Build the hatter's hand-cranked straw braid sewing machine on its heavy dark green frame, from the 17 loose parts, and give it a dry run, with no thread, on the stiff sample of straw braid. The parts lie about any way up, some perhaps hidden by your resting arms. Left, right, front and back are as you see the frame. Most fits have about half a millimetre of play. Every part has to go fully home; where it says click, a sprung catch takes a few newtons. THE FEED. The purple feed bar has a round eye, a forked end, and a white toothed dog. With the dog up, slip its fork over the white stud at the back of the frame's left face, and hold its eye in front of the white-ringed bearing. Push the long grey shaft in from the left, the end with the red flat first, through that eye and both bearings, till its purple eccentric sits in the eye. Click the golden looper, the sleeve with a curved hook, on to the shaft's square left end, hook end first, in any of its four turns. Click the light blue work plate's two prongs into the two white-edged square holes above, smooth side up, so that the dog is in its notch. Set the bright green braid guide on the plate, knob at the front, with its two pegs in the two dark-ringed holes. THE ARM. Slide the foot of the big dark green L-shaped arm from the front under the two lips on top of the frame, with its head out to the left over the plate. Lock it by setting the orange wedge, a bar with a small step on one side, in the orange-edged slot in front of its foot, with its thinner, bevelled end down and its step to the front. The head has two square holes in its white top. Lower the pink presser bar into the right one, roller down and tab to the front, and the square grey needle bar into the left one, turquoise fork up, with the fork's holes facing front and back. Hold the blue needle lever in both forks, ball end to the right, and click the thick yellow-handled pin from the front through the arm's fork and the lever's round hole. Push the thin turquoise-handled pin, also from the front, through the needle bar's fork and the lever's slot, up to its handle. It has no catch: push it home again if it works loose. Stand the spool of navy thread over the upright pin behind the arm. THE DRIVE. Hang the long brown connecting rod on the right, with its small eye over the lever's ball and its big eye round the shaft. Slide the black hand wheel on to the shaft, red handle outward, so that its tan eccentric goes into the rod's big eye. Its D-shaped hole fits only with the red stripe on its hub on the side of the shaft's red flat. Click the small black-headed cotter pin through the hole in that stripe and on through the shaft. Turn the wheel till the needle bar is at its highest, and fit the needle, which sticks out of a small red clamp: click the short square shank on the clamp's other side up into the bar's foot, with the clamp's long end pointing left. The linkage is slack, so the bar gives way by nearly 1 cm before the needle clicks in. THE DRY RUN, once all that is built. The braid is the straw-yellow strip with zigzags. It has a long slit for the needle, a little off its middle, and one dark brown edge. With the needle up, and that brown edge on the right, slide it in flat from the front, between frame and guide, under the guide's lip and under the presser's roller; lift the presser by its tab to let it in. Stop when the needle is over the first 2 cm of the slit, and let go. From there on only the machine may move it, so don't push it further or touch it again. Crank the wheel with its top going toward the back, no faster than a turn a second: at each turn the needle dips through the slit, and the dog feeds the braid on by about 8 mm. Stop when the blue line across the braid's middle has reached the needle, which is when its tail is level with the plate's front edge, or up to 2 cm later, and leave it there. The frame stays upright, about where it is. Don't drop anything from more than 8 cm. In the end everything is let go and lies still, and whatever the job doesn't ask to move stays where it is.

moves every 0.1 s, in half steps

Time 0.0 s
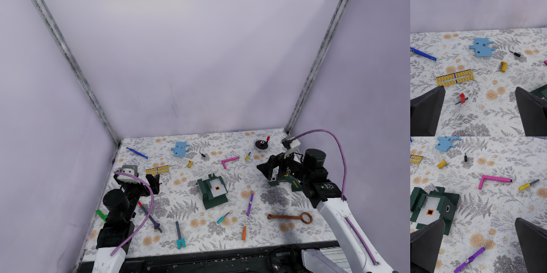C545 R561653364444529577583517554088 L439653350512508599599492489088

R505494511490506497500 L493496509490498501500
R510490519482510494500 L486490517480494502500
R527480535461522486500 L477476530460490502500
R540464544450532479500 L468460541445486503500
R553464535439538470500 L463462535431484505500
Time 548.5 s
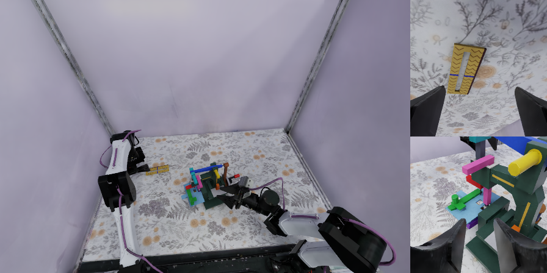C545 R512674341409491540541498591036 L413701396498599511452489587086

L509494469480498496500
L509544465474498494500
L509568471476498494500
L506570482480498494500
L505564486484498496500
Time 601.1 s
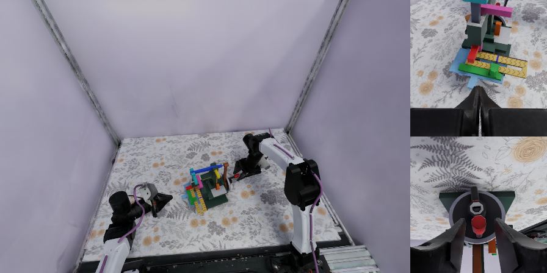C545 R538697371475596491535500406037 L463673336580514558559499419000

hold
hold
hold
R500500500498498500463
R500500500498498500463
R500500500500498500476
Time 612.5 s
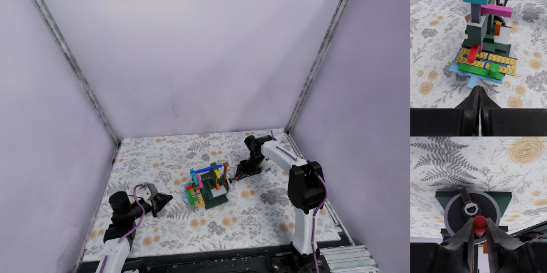C545 R538697371473596494535505407015 L463673336580514558559499419000

R486494545
R491512531493502493500
R493516529493502493500
R493526531497502494500
R493536535
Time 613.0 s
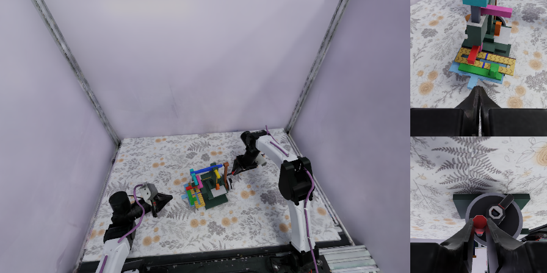C545 R535699378473596491535501406015 L463673336580514558559499419000

R498550524499502494500
R501562510497500494500
R506564497497500492500
R512566483495500491500
R515562471495500491500
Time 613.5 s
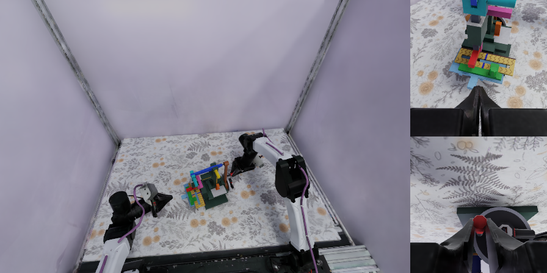C545 R535707380473596489535500406015 L463673336580514558559499419000

R520556460495500491500
R523544450497500494500
R525528446501500494500
R525506452509500495500
R527500452507500495500
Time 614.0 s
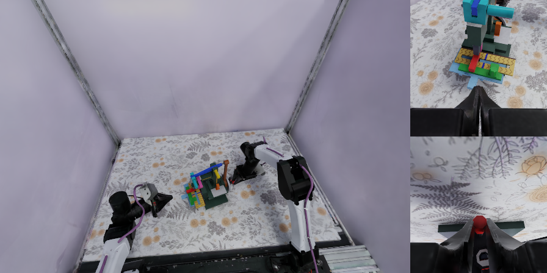C545 R537714372473596487535498406015 L463673336580514558559499419000

R529490447503500494500
R530480443
R527466444
R525454446501500494500
R519436468504500496500
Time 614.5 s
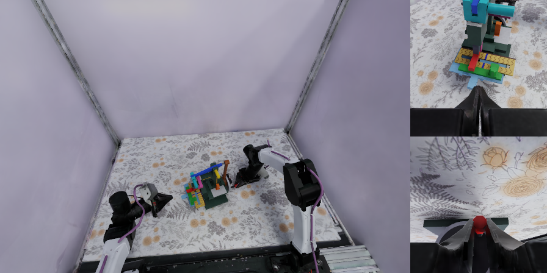C545 R539711366474596489535499406015 L463673336580514558559499419000

R513420487510502499500
R506422503510502499500
R498426518510502499500
R495438528508502499500
R495452536510502499500
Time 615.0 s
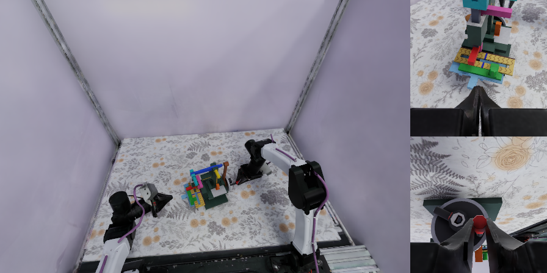C545 R539700366474596490536500407015 L463673336580514558559499419000

R494470538508502499500
R500492520
R503504506495502493500
R504502500495502493500
R504502504497502494500
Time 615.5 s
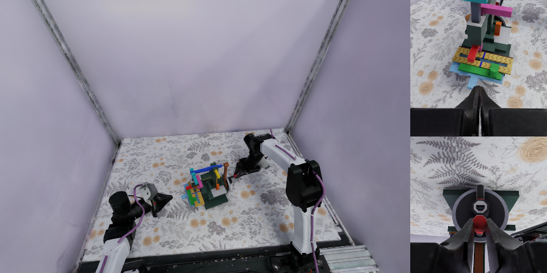C545 R537696372472596494535505406015 L463673336580514558559499419000

R503500508497502494500
R503500506497502494500
R506502503497502494500
R506502497495500493500
R506502497497500494500
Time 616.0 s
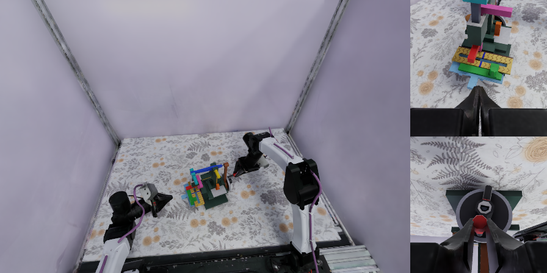C545 R537697374472596493535503406015 L463673336580514558559499419000

R506502497497500494500
R507502495499500494500
R506500497
R506500497
R506500497
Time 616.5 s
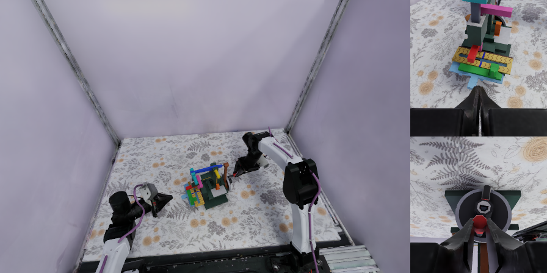C545 R537696374473596492535502406015 L463673336580514558559499419000

R506502499
R506502499
R504502498
R504502498
R504502498
R504502498
R504502498
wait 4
R497504512
R491508527500502498500
R489516535
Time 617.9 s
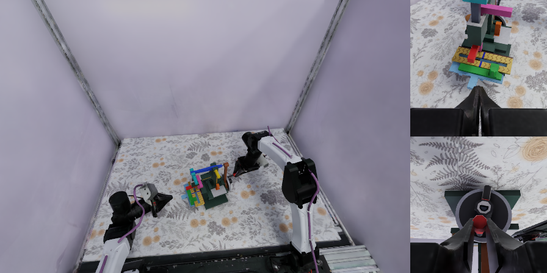C545 R537697374474596491536501407015 L463673336580514558559499419000

R486524543
R488536543
R486546543
R492564525498500498500
R497578508494500497500
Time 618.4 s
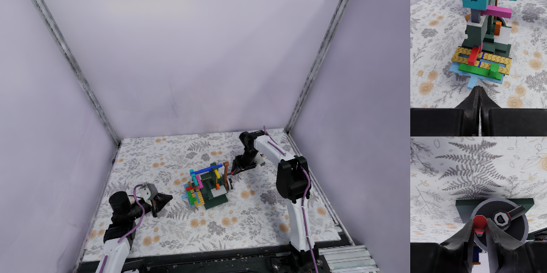C545 R535702380475596490535500406015 L463673336580514558559499419000

R503574492
R508568481
R511558467
R516546455496496498500
R515528451
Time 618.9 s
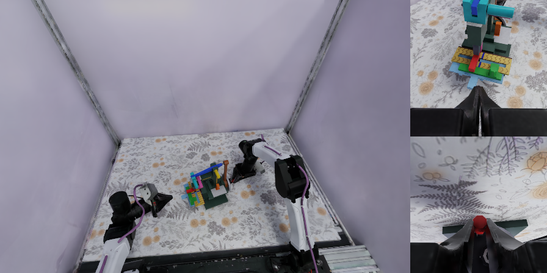C545 R537714373477596484535492407015 L463673336580514558559499419000

R512508461508498503500
R513498467512498505500
R516494461510498505500
R516482457506498503500
R517474451
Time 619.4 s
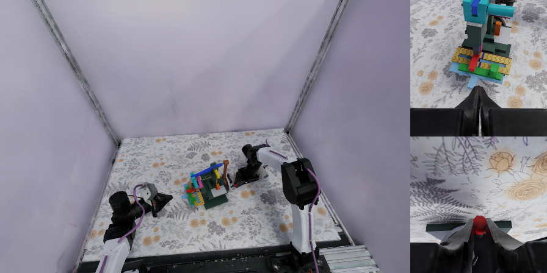C545 R539712367476596489535498406015 L463673336580514558559499419000

R514462459502498502500
R511450467502500504500
R504438484504500504500
R498428500507500507500
R493432515507500507500
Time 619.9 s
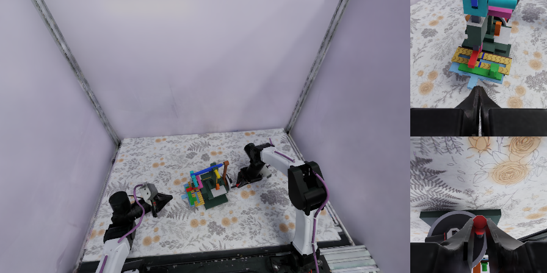C545 R540705364477597490535499406015 L463673336580514558559499419000

R487438527505500507500
R484446541507500507500
R481458548505500507500
R479482550
R482498540
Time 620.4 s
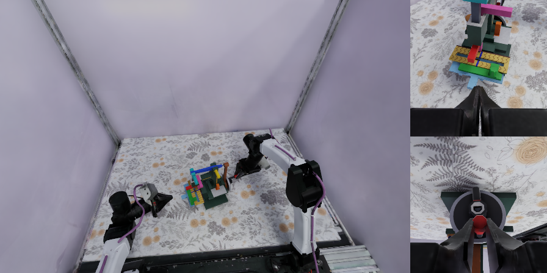C545 R538697372475597494535503406015 L463673336580514558559499419000

R482508540
R482516542496500502500
R480530544
R480540546
R485556529500500502500
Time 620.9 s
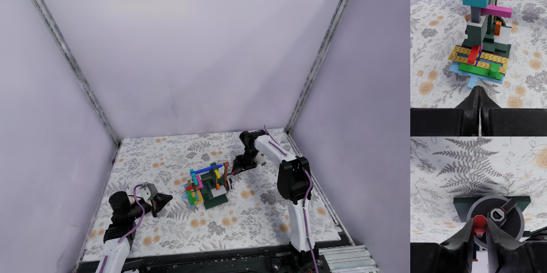C545 R535700379476597491535500406015 L463673336580514558559499419000

R493568513496498500500
R498568498
R501570486494498499500
R507568471494498499500
R512556459492498499500
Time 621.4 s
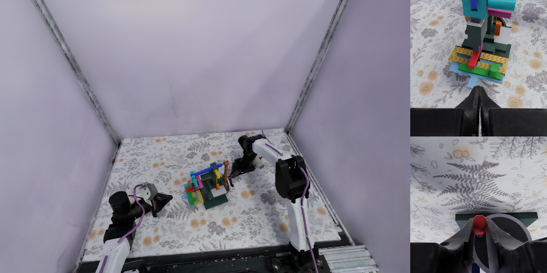C545 R535710378477597489535498406015 L463673336580514558559499419000

R515544447494498499500
R513522449498496502500
R512500461508498505500
R514496463507498507500
R516488455505498507500
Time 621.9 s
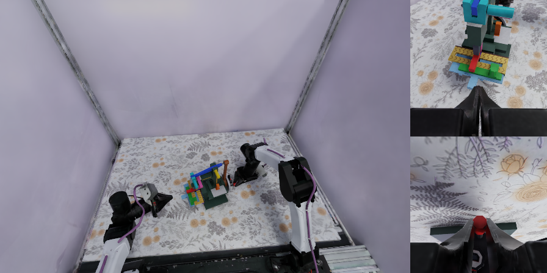C545 R538713369477596487535496406015 L463673336580514558559499419000

R515480451504498504500
R514468455
R514458457500498504500
R506442476503500506500
R501428494507500509500
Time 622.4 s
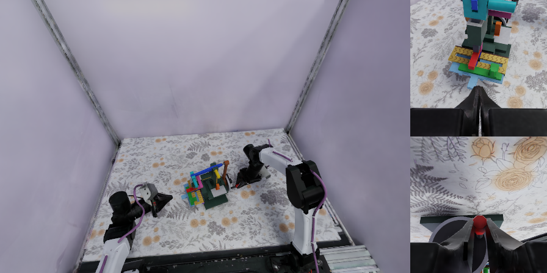C545 R540708364477597490535499406015 L463673336580514558559499419000

R495428508507500509500
R492432519505500509500
R487442529505500507500
R487456535505502507500
R487472533503502506500
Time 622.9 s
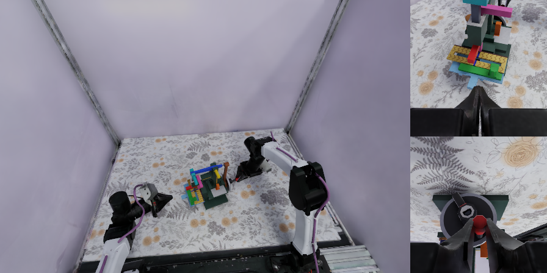C545 R539698368476597495535503406015 L463673336580514558559499419000

R490492519
R493498511496500504500
R490496517
R488496521
R486494525
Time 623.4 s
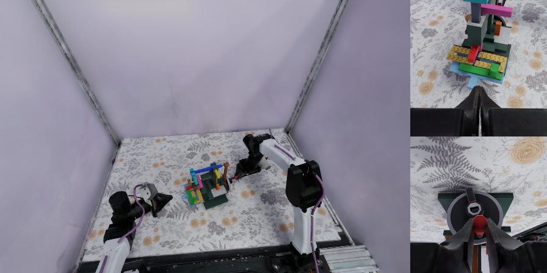C545 R538697371476597493535501406015 L463673336580514558559499419000

R488496521
R491498515500498504500
R491500511498498504500
R491500509
R491500509
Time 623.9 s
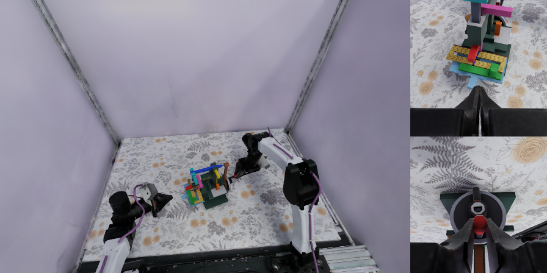C545 R538697372477597491535499406015 L463673336580514558559499419000

R491500509
R491500509
R493500507
R495500506
R496500504
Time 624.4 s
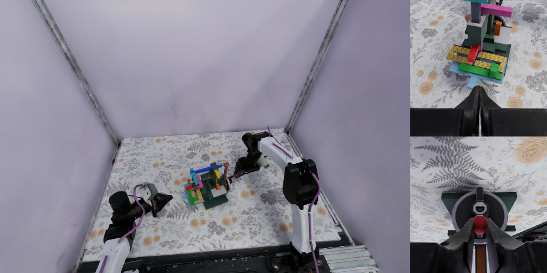C545 R538697372477597491535500406015 L463673336580514558559499419000

R496500504
R496500502
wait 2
R494502516502502504500
R491502529504502504500
R488510539
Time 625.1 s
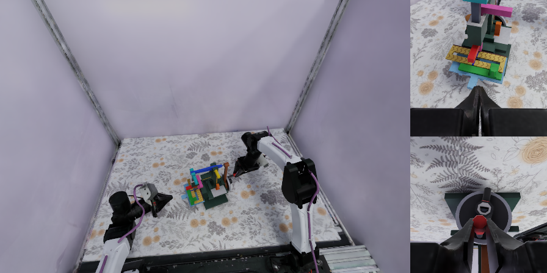C545 R537697375476597492536501407015 L463673336580514558559499419000

R488516539500502502500
R491526535
R491534535
R496546516496502500500
R500558500494500497500
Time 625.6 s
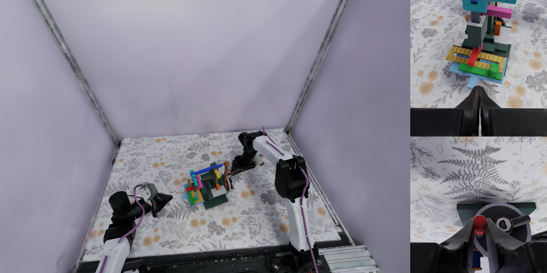C545 R535704380476596490536499407015 L463673336580514558559499419000

R503554486
R508554477494500497500
R513548467
R516536461
R519526452
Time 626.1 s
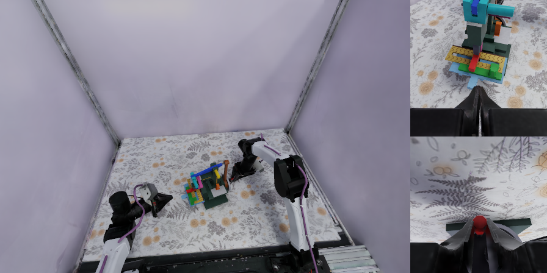C545 R536713375476596485536494407015 L463673336580514558559499419000

R518512454
R518502456508500499500
R523498450
R526486442
R526476438
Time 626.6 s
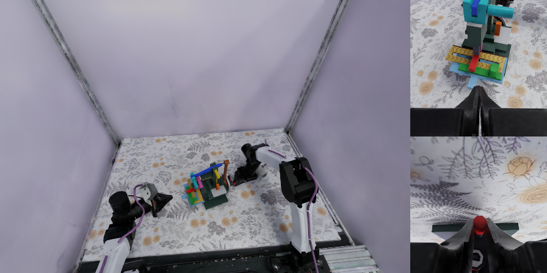C545 R538713370474596489535499406015 L463673336580514558559499419000

R526462440498500496500
R523448446
R515432467504500498500
R509418487508502501500
R504418502508502501500
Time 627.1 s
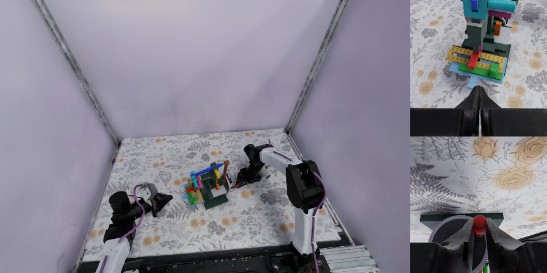C545 R540708365475596489536499407015 L463673336580514558559499419000

R498420516508502501500
R493430529510502501500
R490444537510504503500
R490460539510504501500
R493480529506504501500
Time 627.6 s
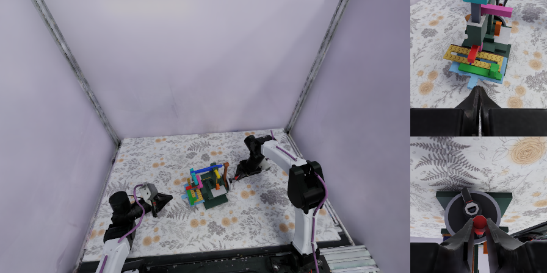C545 R538697370473596494536505407015 L463673336580514558559499419000

R499496514
R500498504496504496500
R499498506496504496500
R497496510496504496500
R499496506496502496500
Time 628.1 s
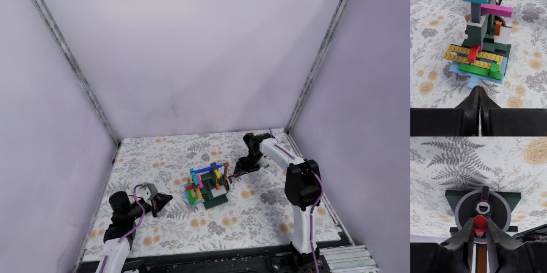C545 R537697374473596495536505407015 L463673336580514558559499419000

R500498500494502495500
R503498494494502495500
R503496492494502495500
R503496492496502496500
R503496492
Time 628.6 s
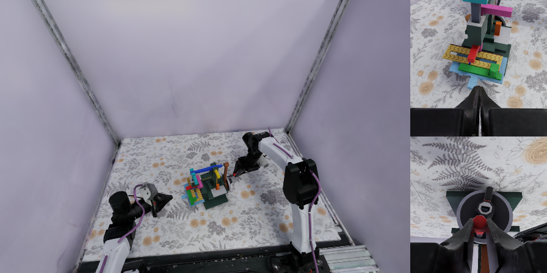C545 R537697374473596493536504407015 L463673336580514558559499419000

R503496492
R503496494
R505498494
R504498496
R504498498
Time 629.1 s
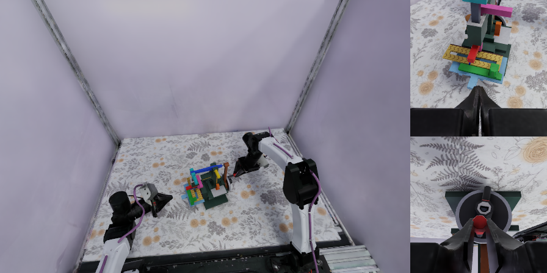C545 R537697374474596492535502406015 L463673336580514558559499419000

R504498498
hold
hold
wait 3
R502498500500500498522 L500500500500500500540
R502498500500500498522 L500500500500500500540
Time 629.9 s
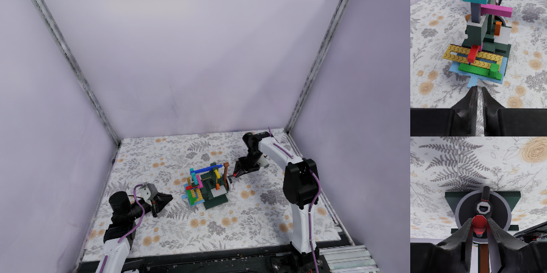C545 R537697374474596492535502406027 L463673336580514558559499419021

R500498500500500500518 L500500500500500500540
L500500500500500500523
R504492500 L500500500500500500519
R506484501 L500498500500500500510
R508474501
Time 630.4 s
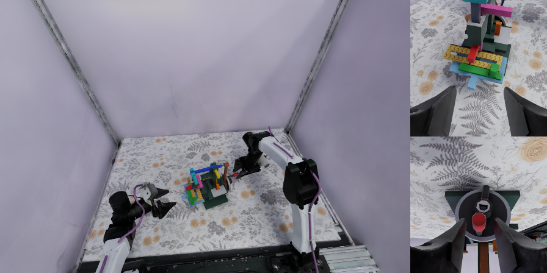C545 R537695374474596492535502406036 L463673336580514558559499419059

R508466501
R510464499
R514464499
R516460500
R518456500
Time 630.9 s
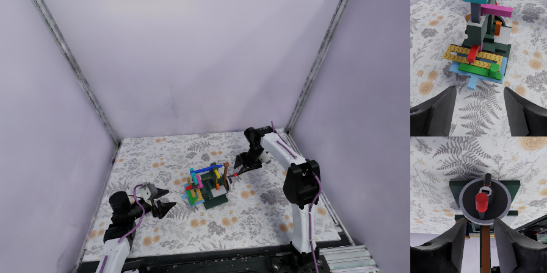C545 R538688375474596494534503406036 L463673336580514558559499419059

R518456498
R517464494
R515474491494498499500
R513484491492498499500
R511490495492498499500
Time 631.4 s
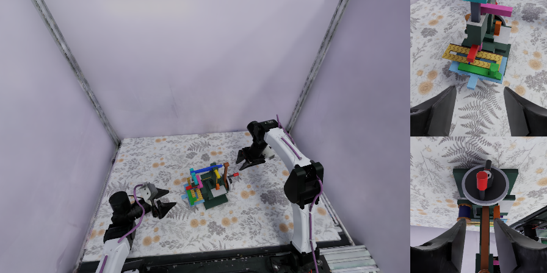C545 R540679375474596495534505406036 L463674336580514558559499419059

R510496497492498499500
R510502499492498499524
R510508499492498499524
R510510499492498499518
R508514501492498499500
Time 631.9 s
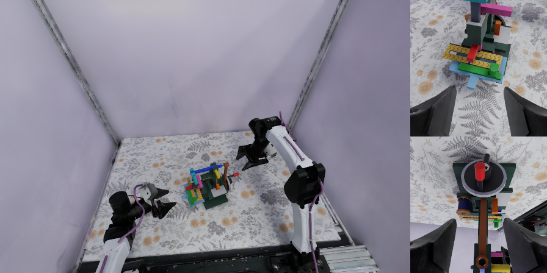C545 R540674374473596496534505406059 L463674336580514558559499419059

R506516503492498499500
R506520505492498499500
R506524505492498499500
R506526505492498499500
R506524505494498499500
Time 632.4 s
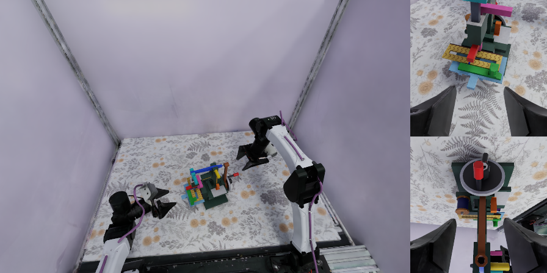C545 R541674374474596494534503406060 L463674336580514558559499419059

R504522504
R502514504
R498506502
hold
hold
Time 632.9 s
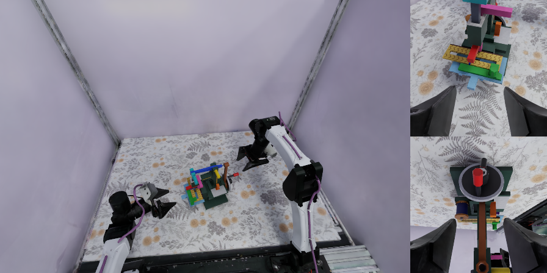C545 R542677375474596492535502406060 L463673336580514558559499419059

hold
hold
hold
hold
hold
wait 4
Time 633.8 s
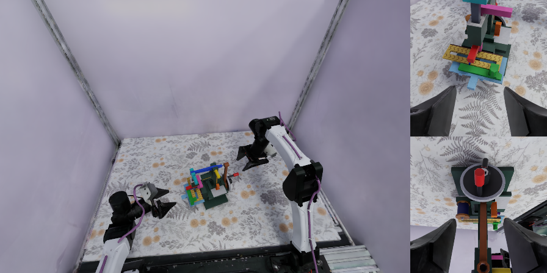C545 R541677375474596493535502406060 L463673336580514558559499419059

hold
hold
